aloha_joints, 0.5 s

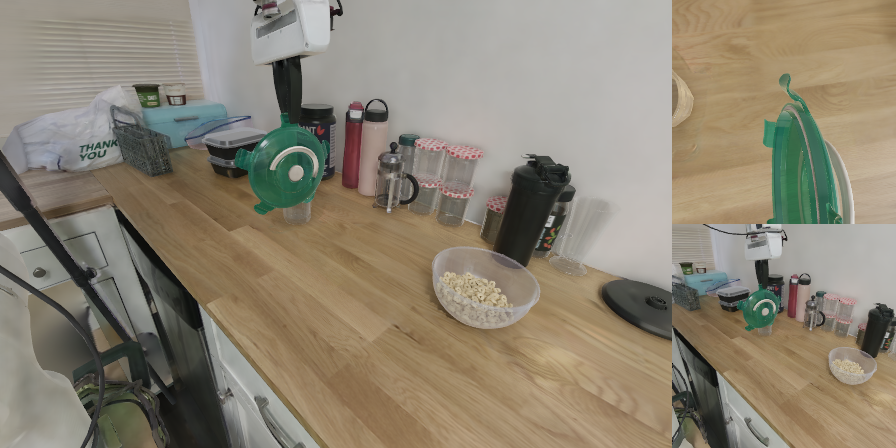R joints -10 -17 22 -110 -2 91 69, 446 94 292, -7 -14 -99, -19 -97 15, 9. Camera 83 -343 394, 65 58 -49, 68 -74 3
[-0.170, -0.293, 0.388, -1.926, -0.040, 1.595, 1.207, 0.11]

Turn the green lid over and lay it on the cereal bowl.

[-0.217, -0.282, 0.290, -1.917, -0.108, 1.651, 0.972, 0.00]
